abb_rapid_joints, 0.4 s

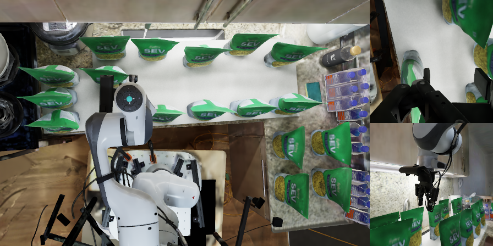R joints -12 -46 26 -143 17 109 98, 356 126 364, 15 -3 -99, 99 -5 15, 61. Camera 225 128 1520, 3 -17 -99, 0 -99 17
MoveAbsJ [-11.8,-45.8,26.4,-143.1,16.8,108.7,97.9], vmax, fine, tool0;
g_MoveTo 61.4;

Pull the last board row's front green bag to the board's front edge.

MoveAbsJ [-14.2,-35.1,33.3,-133.9,16.3,110.1,105.4], vmax, fine, tool0;
g_MoveTo 61.9;
